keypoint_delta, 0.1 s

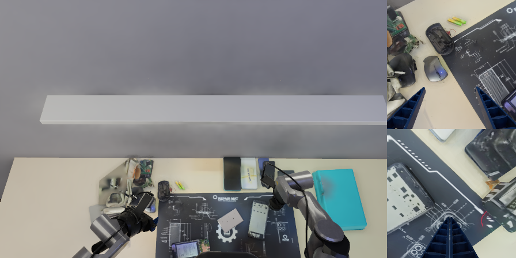R 346 1348 365, 0 100 -1, 72 1 69, 1. L -205 1248 302, 28 84 46, 85 0 -52, 74. Camera 1362, -2 87 49, 100 2 0

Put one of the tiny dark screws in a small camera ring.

R499502499502500502495500496 L500500500504500498496500502
